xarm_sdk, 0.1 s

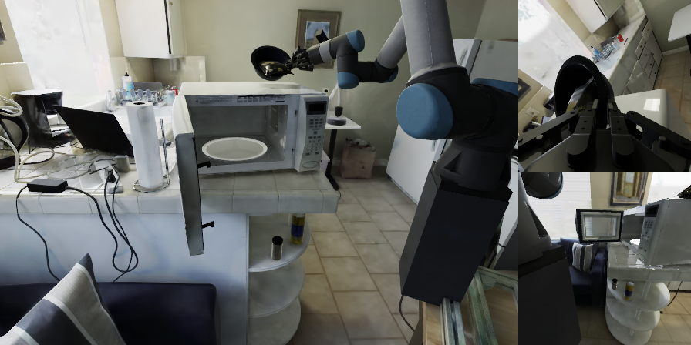R 612 -427 981, 91 -25 -32, -40 -68 -62, 12. Camera 251 767 1028, 35 -84 -42, -92 -39 3
arm.set_servo_cartesian([612.4, -426.9, 980.5, -117.2, -46.0, -85.1])
arm.set_gripper_position(119)

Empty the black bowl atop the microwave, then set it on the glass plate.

arm.set_servo_cartesian([619.1, -422.9, 977.3, -117.6, -47.8, -84.2])
arm.set_gripper_position(0)
